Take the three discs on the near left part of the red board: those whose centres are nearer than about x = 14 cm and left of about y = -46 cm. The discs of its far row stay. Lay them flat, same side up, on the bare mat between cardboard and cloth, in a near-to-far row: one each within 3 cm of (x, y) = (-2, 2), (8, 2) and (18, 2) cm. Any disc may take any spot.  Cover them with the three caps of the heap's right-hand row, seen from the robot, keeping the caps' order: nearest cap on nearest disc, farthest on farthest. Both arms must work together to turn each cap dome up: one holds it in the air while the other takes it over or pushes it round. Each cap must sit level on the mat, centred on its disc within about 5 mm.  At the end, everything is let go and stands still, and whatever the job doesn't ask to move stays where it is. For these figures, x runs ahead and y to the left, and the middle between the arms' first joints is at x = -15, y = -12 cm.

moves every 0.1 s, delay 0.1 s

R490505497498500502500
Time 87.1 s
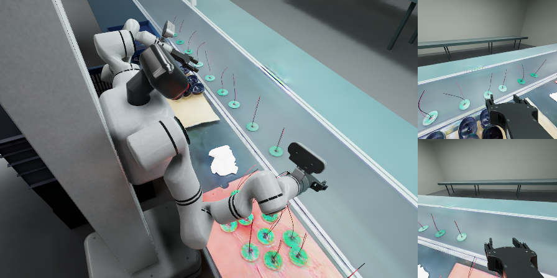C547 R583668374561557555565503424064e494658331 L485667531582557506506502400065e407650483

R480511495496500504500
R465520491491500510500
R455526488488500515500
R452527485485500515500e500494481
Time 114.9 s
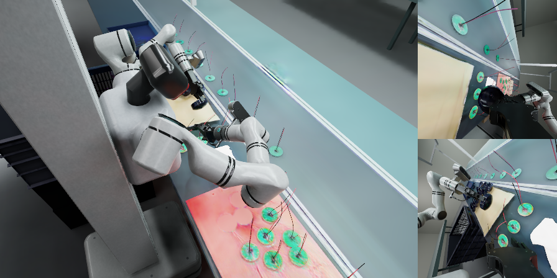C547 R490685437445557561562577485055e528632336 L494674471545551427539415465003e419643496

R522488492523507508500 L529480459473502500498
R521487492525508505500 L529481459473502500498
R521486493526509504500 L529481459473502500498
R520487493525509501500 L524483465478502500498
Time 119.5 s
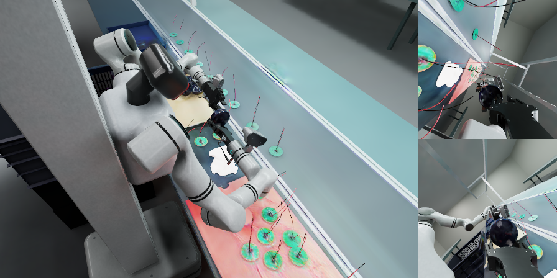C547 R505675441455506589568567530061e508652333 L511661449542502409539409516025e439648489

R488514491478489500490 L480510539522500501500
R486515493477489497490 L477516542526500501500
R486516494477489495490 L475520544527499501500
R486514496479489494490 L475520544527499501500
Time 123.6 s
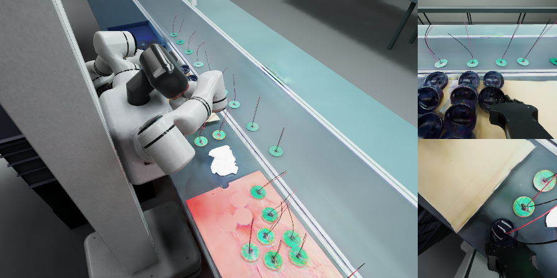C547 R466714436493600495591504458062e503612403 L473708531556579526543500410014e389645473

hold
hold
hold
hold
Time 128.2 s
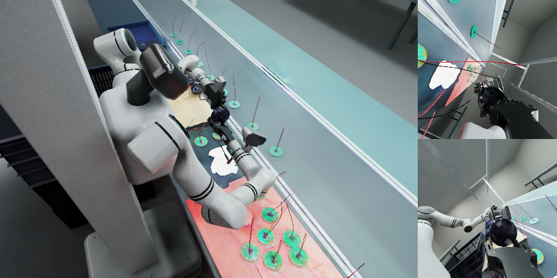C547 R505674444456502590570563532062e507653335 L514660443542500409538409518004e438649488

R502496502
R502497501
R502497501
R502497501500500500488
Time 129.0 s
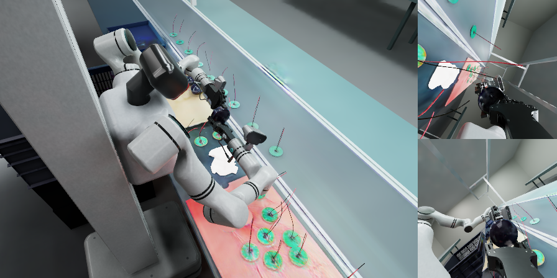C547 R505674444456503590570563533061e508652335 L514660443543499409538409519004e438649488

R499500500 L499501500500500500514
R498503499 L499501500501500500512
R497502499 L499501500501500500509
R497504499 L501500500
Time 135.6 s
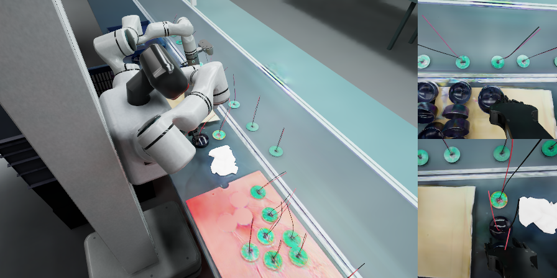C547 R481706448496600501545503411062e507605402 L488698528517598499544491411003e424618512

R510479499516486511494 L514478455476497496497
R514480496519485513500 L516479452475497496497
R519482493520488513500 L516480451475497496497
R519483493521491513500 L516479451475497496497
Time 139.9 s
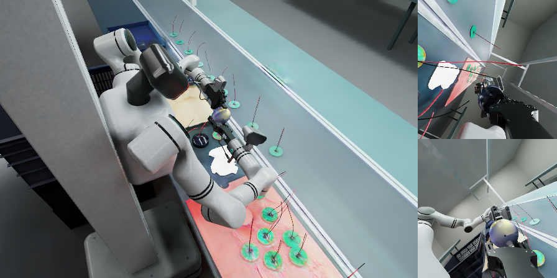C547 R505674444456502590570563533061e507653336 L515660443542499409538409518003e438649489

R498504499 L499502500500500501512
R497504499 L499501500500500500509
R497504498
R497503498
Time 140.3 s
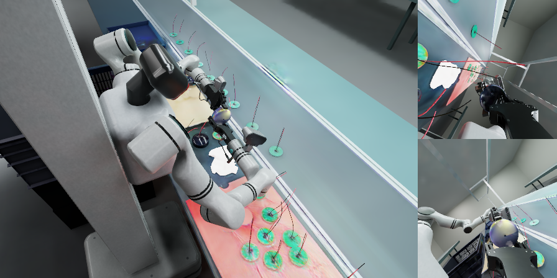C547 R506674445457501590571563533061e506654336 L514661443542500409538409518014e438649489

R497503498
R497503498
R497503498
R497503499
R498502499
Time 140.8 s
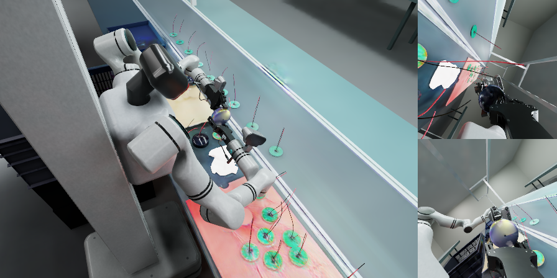C547 R505674444457501590571563533061e506654336 L514660443542500409538409518014e438649489

hold
hold
hold
R501500498 L499500504500500500512
R502500496 L497500508500500500512
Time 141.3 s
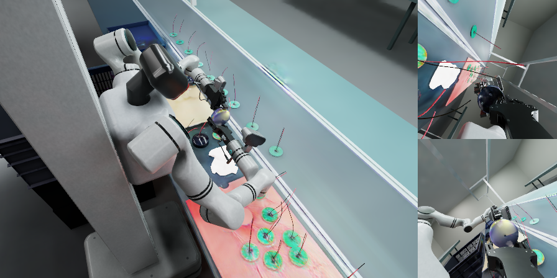C547 R505675444457502590571563533061e506653335 L514661444542499409538409518017e437648490

R505503493493498503490 L491500520503500500507
R508506491485496505490 L486500530506500500500
R507512497477494503490 L482503539514500499500
R506518502472493502490 L479506543521501498500
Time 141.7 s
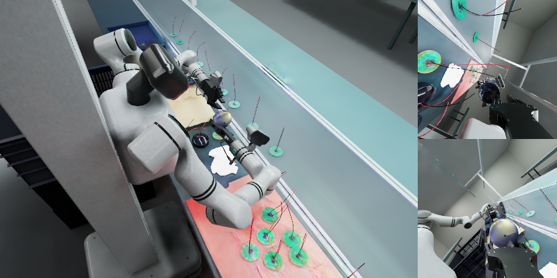C547 R506677441452513587564572524061e512649334 L510661453543505410538408513025e436645494

R506518505473494498490 L476509549526501497539
R505517506473494496490 L475511551527500497539
R504516507474495493490 L475512552527500498526
R506516508475497491490 L474513552527500499508
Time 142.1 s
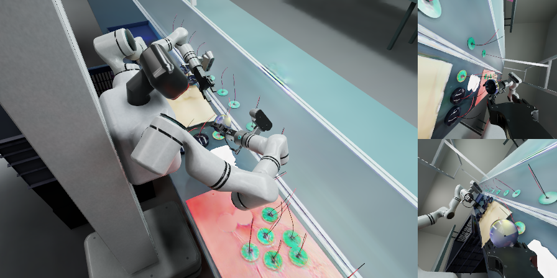C547 R507685443446547570563578496061e526636341 L500665472543535417533408479060e428635504

R505516508477499489490 L475511552527500498500
R505516509478500488490 L475511552527500498500
R505515509478502486490 L479509543522499499500
R505515510478504485490 L483507534516499499500
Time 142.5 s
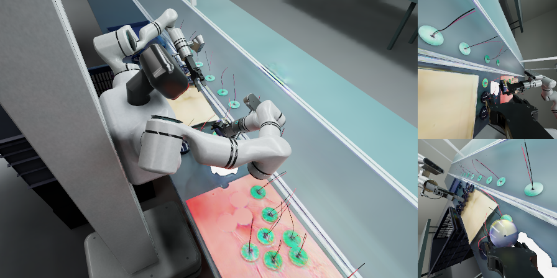C547 R509693445455576547572562469061e534622356 L490670493544562435530422446064e419626508

R502514510480506484490e493477550 L488506523510500500500
R502515510480508483490e484481554 L492504516505500501500
R501516508481510482490 L496501509
R500515510482514482490 L498500502
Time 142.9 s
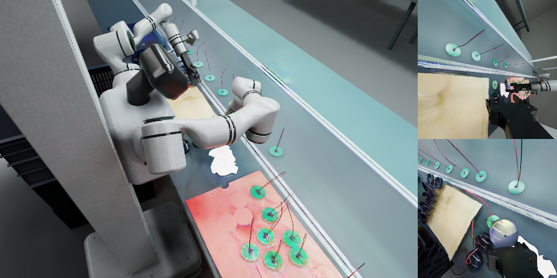C547 R512700447481595523576530442061e530612376 L486672502545569444530429437064e415623509

R499513509486510486490
R497511507491507490490
R498507503495504495490
R497502502
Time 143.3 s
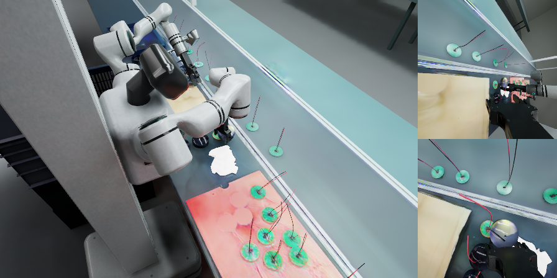C547 R513705450500600508568506427061e519608393 L486671502545570444530429436064e415622509

hold
R498500501
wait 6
R493500507
R486501514
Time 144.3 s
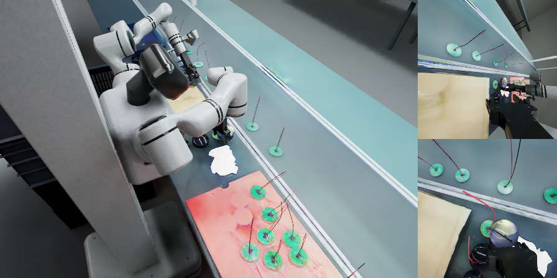C547 R512706451501600507568504427061e516609396 L486672502545570444530429436064e415622509

R480506517
R480510517
R486513510
R493515503
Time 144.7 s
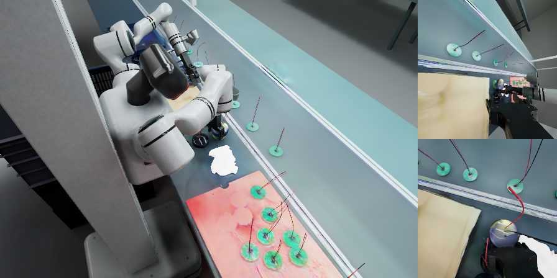C547 R505708458501600507568504427061e507611401 L486672502545570444530429436064e415622509

R498513500
R499510499
R500506499
R502505499
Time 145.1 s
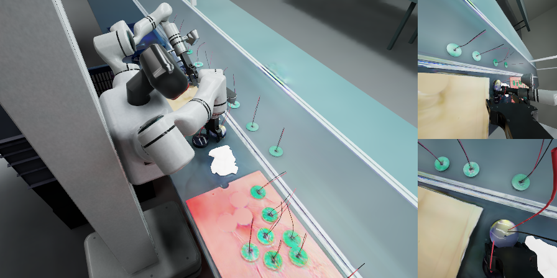C547 R504713458501600507569504427061e503614402 L486672502545570444530429436064e415622509

R502503499500500500514
hold
hold
hold
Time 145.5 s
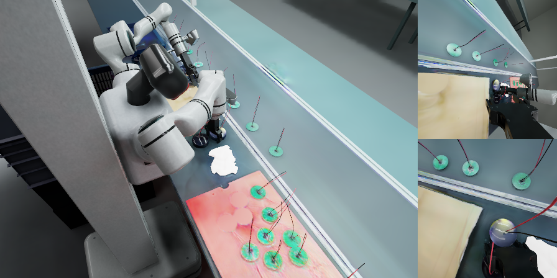C547 R504714458501600507569504428063e503615402 L486672502545570444530429436064e415622509

hold
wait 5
R499495499
R498489498
R499480498
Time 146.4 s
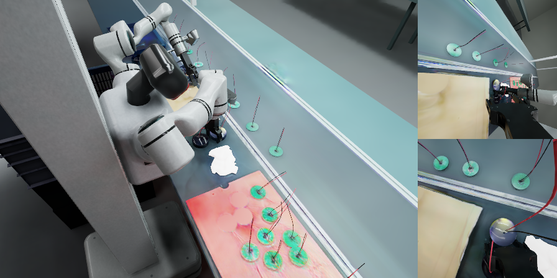C547 R503712458501600507569504427063e505613402 L486672502545570444530429436064e415622509

R500474498
R501466493499505500500
R502460488498510501500
R506462473498513501500
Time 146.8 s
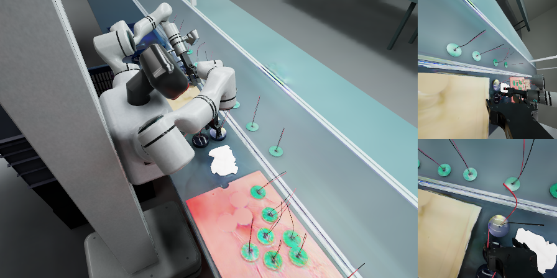C547 R503701455501600505564503423063e511606399 L486672502545570444530429436064e415622509

R507466459497516501500
R509475460497513500500
R508481470498510500500
R505487478498506501500
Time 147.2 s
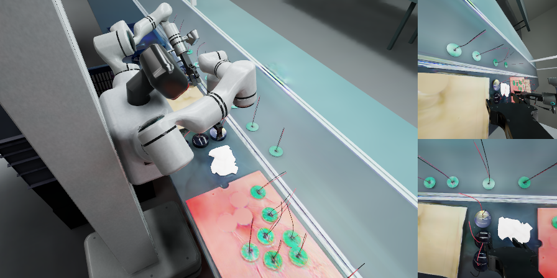C547 R505689440501600501547501412063e522597391 L486672502545570444530429436064e415622509

R504490485499504500500
R501495493
R499498498
hold
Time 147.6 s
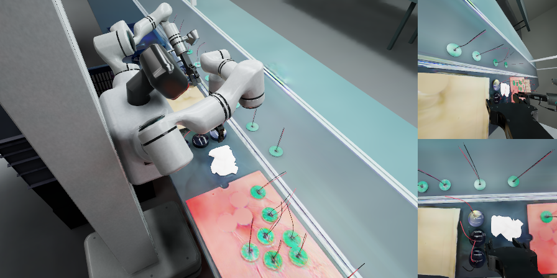C547 R507686435501600500543499410063e525595387 L486672502545570444530429436064e415622509

hold
hold
hold
hold
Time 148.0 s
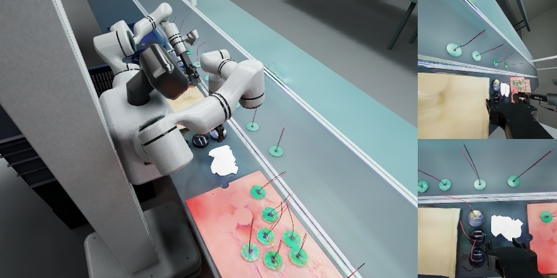C547 R506686435501600500543500410063e525595387 L486672502545570444530429436064e415622509

hold
hold
hold
hold
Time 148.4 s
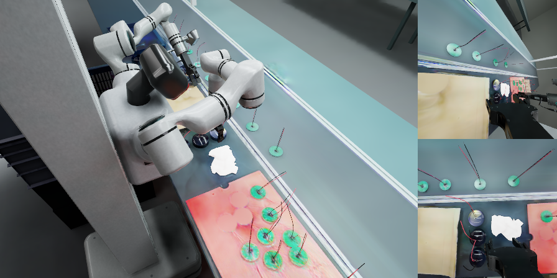C547 R506686435500600500543500410063e525595387 L486672502545570444530429436064e415622509

hold
hold
hold
hold
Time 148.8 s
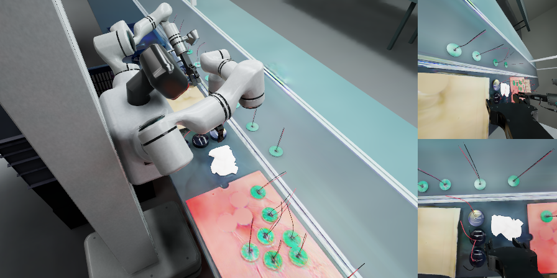C547 R506686435500600500543500410063e525595387 L486672502545570444530429436064e415622509

done
